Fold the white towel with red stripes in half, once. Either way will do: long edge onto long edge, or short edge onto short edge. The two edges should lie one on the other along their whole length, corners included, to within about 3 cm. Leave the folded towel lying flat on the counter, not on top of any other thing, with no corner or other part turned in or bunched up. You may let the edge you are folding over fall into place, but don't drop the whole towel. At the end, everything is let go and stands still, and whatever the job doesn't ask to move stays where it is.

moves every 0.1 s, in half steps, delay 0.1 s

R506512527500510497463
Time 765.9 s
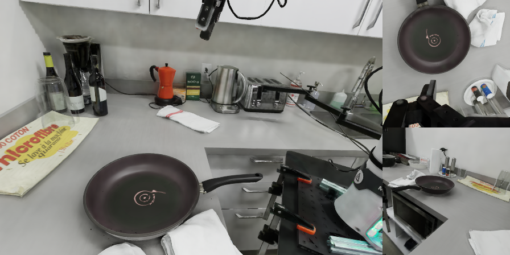C527 R505506360474595483485478404088e637434337

R514524554498522496463
R519534575498530493465
R522542591499536492476
R520544595501538493487
R517542592501538493500
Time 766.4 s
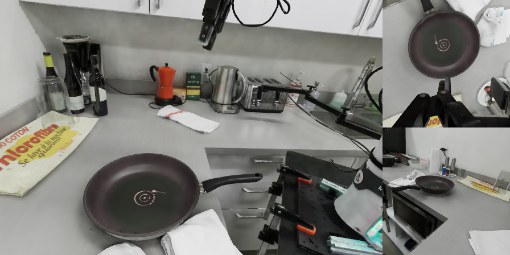C527 R508510369475595484472477407053e636434337

R516542591501538493500
R516542591501538493500
R516542591502536494500
R517544592502538494500
R517546592502538491500
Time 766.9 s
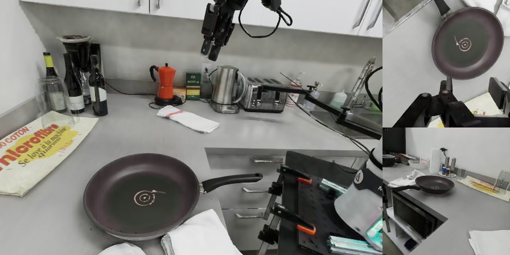C527 R512518385477597488451477416051e632433338

R519546591502538491500
R516546591502538491500
R515548593501538493500
R515546593501536493500
R516546594501536493500
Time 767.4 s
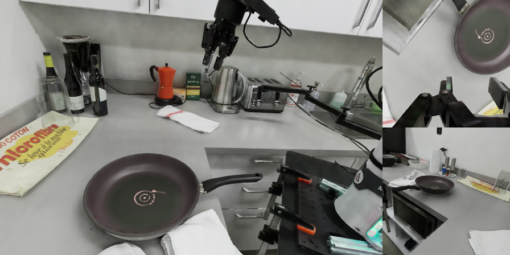C527 R517527400480598491432480430051e626432340

R515546595502538491500
R511542594502538491500
R509544596502538491500
R509544596501538490500
R509546596501536490500
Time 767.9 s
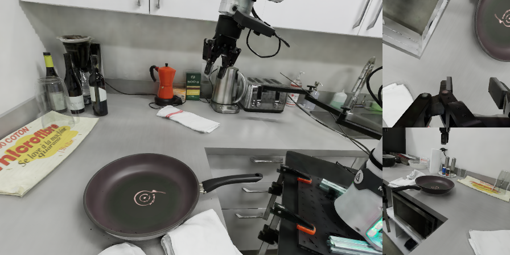C527 R521536414483598494417483447051e619432345

R511548597501536490500
R509550599502538491500
R511550597502538491500
R511552597502538491500
R511552597501538490500
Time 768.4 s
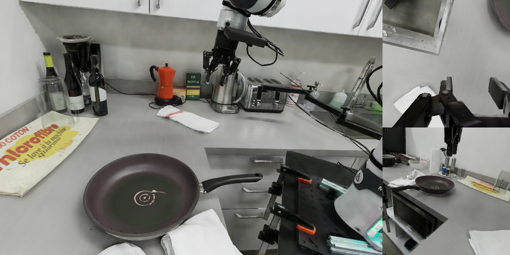C527 R525546429488599496406487468051e610434353

R509552596501536490500
R509556596501536490500
R509558596501536490500
R509558593501536490500
R509560593502538491500
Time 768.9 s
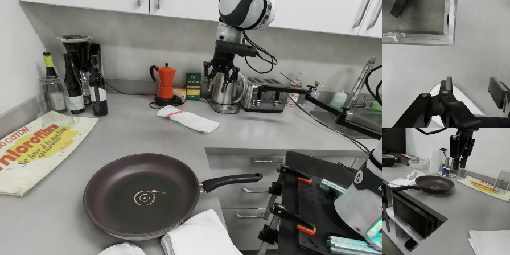C527 R529556443493600496401492489051e601437362

R509562593502538491500
R506562590502538491500
R507566589501538490500
R504568589499538492500
R504568586501536493500
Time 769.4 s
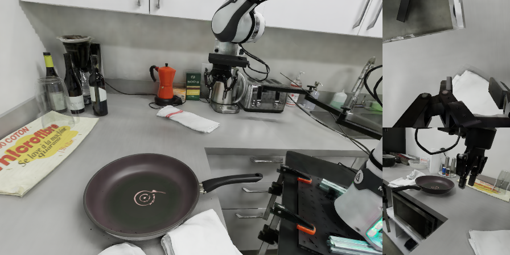C527 R533568456498600497401499512051e591444372

R503572585501538493500
R503574582500538494500
R501574581500538494500
R501578578500538494500
R501578575500538494500
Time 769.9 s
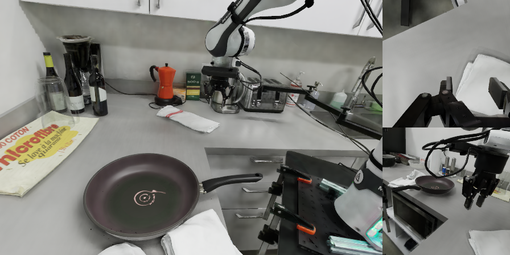C527 R536581468503600496406504533051e583454381

R499576568498536493500
R496556553500528494500
R496548544498524496500
R495540536498522496500
R496534531497522497500
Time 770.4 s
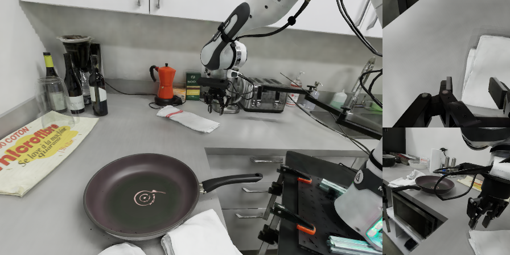C527 R537594477507600496413508549051e576464389

R498530527497520497500
R497524524496516499500
R497520521496514499500
R497516519496512499500
R497514516496512499500
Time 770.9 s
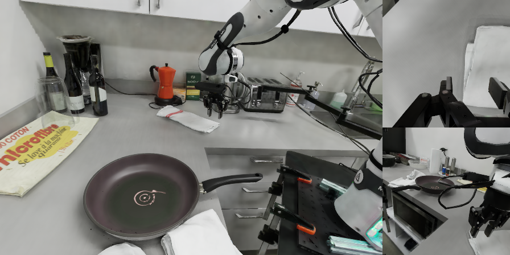C527 R538600480508600495418509556051e574470392

R497514516496512499500
R498514514497512500500
R497510513497510500500
R496504510497508500500
R495500509
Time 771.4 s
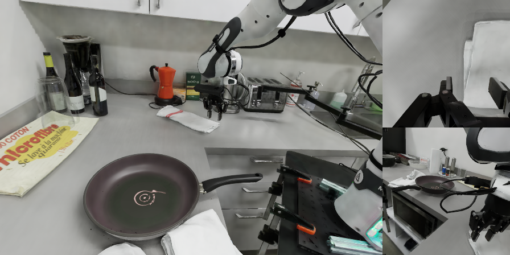C527 R538603482508599494420510560051e573473394

R496496507
R498496506
R498496506
R499498504
R497500503
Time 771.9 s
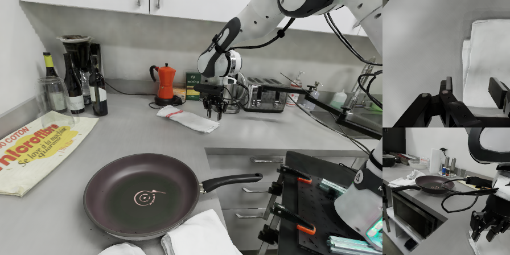C527 R537603482508599493421510561051e573474394

hold
hold
hold
hold
hold
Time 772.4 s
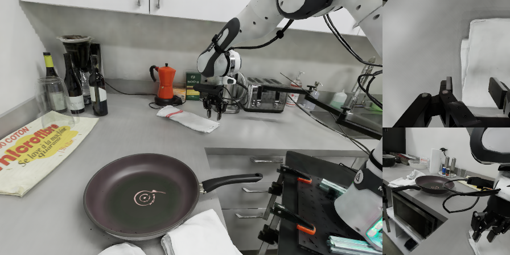C527 R537603483508599493422511562051e573474395

hold
R501504498
R503510500
R503512500
R503516500501498498500
R502520501
R502518504
R500520506
R500520506
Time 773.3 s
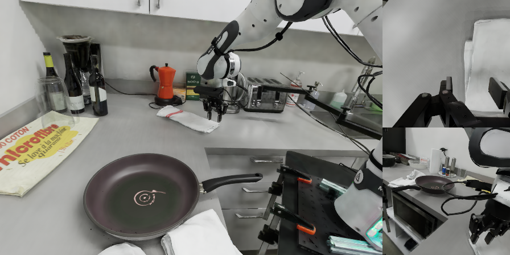C527 R538606482509599492422512562051e572476395

R499518507
R499520507
R499522510505496504500
R498520511505496504500
R498522511505496504500
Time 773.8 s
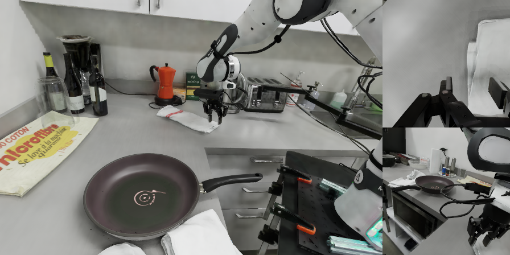C527 R539609481510599491422514562051e572477396

R496522510505496504500
R495520512505496504500
R494522510505494504500
R494524510505494504500
R494524510506494505500
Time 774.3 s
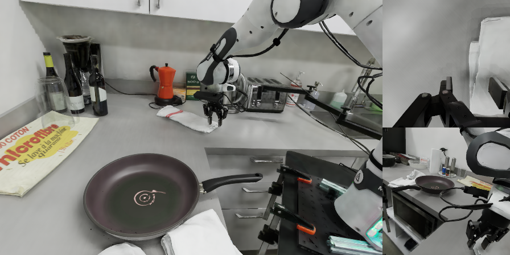C527 R539611481511599491423514562051e571479396

R494524510506496505500
R492524509505496504500
R492522509503496505500
R489522509503494505500
R489524509505494507500
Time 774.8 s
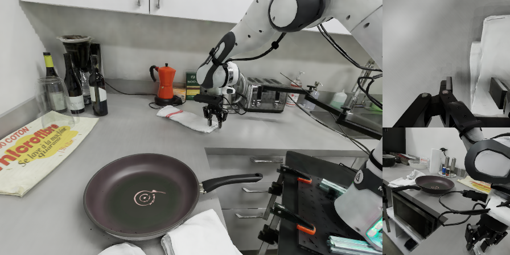C527 R540615482511599491423514562051e571481397

R491526508503494505500
R493532508503494505500
R493536508503494505500
R493536508503494505500
R500500500500500500500
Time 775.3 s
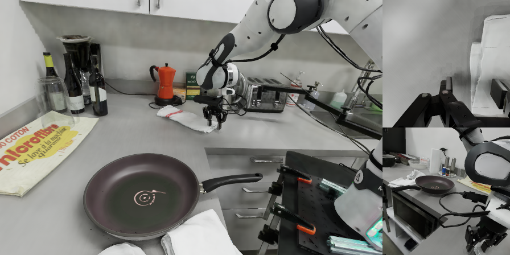C527 R540616482511599491423514562051e570482397

hold
hold
R503502497
R503500497500500500484
R503496497500500500484
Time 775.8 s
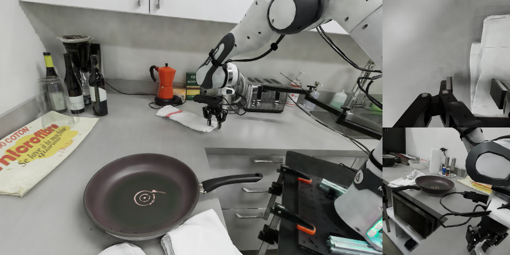C527 R539615482511599491423514562050e570482398

R503496497500500500460
R505498494498500499462
R507500492498500499465
R507500492498500499472
R508500491498500499482
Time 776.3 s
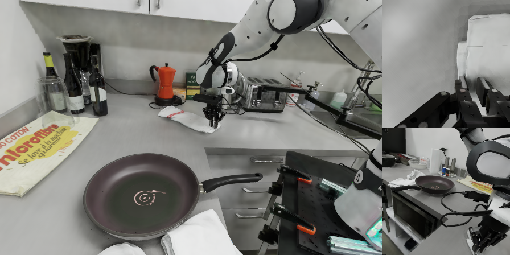C527 R539615483510599491423513562013e570482398

R504502493500500500491
R504502493500500500491
R504502493500500500491
R504502493
R502500494
R501500496
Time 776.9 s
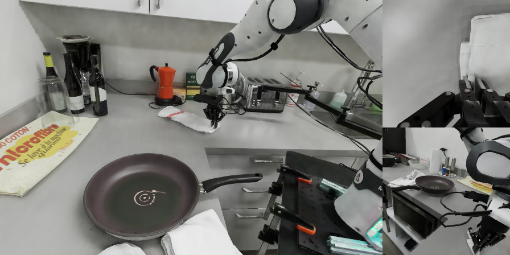C527 R539615483511599491423514562009e571482397

R501498496
R511456491502496501491
R520416486503492503491
R531378479505486504492
R541350477506482505492
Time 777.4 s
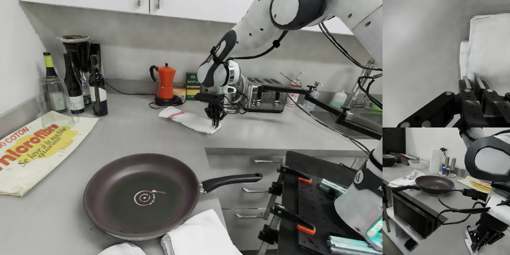C527 R541612481511599491423514562009e572478396

R552340471505482507492
R560342462505482507492
R569352454503482505492
R575360448503482505491
R580368445503480505492
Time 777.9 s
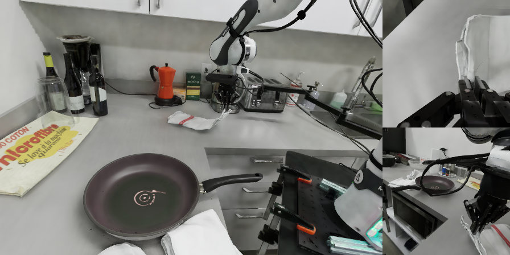C527 R550587477508600494418510556009e581459386

R585370442503480505492
R562404456502484504492
R538436469500490503492
R517464483502492501492
R507482495501494498492
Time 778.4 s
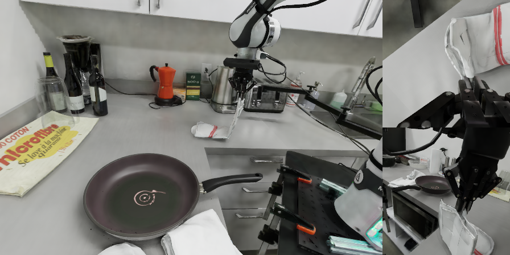C527 R561570469505600496414507551009e594445376

R503486505501494498491
R502484513
R502484515
R502486513
R499488510
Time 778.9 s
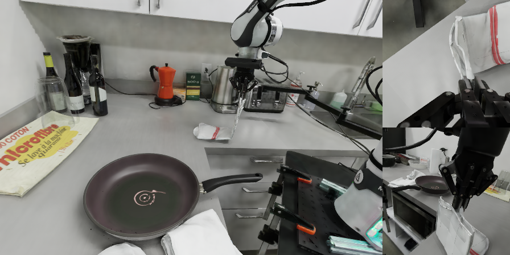C527 R562570468506600496413507549009e595444374

R498492506
R497496503
hold
hold
hold
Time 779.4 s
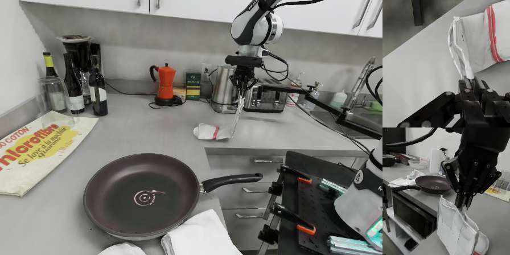C527 R562568469505600497413506548009e595444374

hold
hold
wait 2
R472514510498492496491
R447524518497482495492
R446526519497484495492
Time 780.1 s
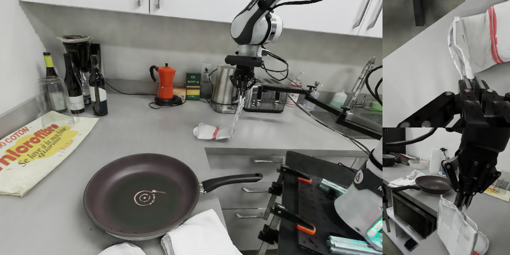C527 R561568469506600496412507546009e594444374

R435540526495484490492
R430552529495486485492
R423560533492488482491
R438550531495490485492
R440560532495492485491
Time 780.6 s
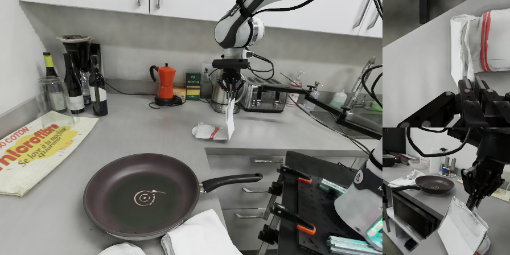C527 R549573471513599493408515537009e585451379

R441566534496494483491
R438572534496494483492
R431578533496494483491
R428582533496494483492
R435574531498496485492
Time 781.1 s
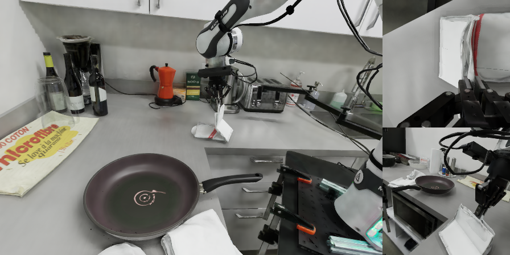C527 R539583475523597491408525529009e574464386

R441566531499500486492
R450558530499502489491
R455550527499504492492
R460544524501504493492
R466538521
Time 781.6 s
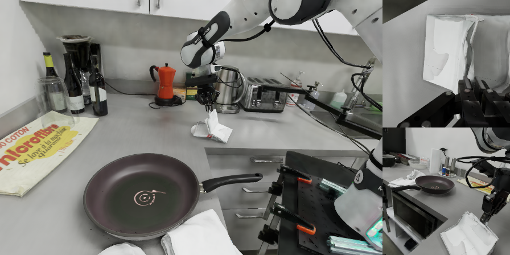C527 R530592478531595490409532526009e567478391

R471534517
R476532516
R478530513
R479530511
R481530510499506502492
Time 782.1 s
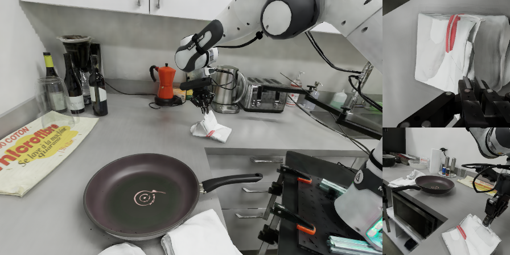C527 R526596480533594491410534526009e564485393

R484528510497506503492
R486524507499506504492
R489520506499506504492
R492518503499506504492
R490516502499506504492
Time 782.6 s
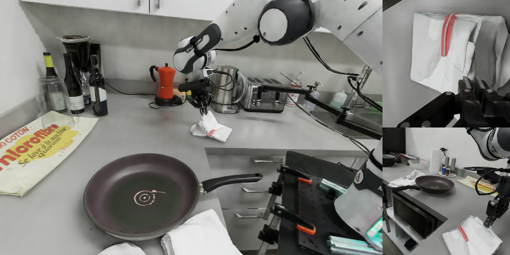C527 R525597481534594491410535526009e564488394

R492516501499506504492
R493516502499506504492
R496512502
R497508500
R498506499
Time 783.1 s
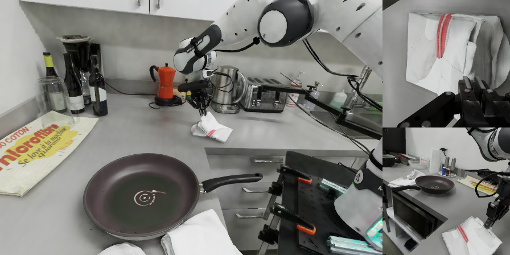C527 R524599481532594489410534528009e564489395

R497502497
hold
hold
hold
R494498500500500500540
R489496501500500500540
